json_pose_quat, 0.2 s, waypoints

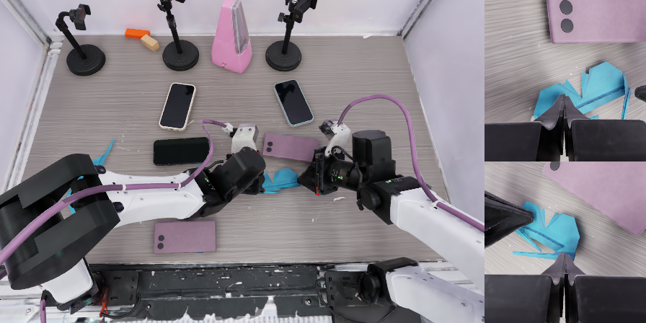R 244 -168 50, 46 58 -67, 38 -81 -44, 0. L 258 -69 21, 58 -46 -68, -20 -88 43, 0. Camera 15 -13 709, 38 -1 -92, 0 -100 1
{"right": {"position": [0.244, -0.168, 0.050], "rotation": [0.282, -0.907, -0.117, -0.289], "gripper": 0.000}, "left": {"position": [0.258, -0.069, 0.021], "rotation": [0.242, 0.915, -0.026, 0.321], "gripper": 0.000}}

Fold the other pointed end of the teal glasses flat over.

{"right": {"position": [0.245, -0.155, 0.038], "rotation": [0.299, -0.907, -0.113, -0.275]}, "left": {"position": [0.257, -0.069, 0.017], "rotation": [0.240, 0.917, -0.025, 0.318]}}
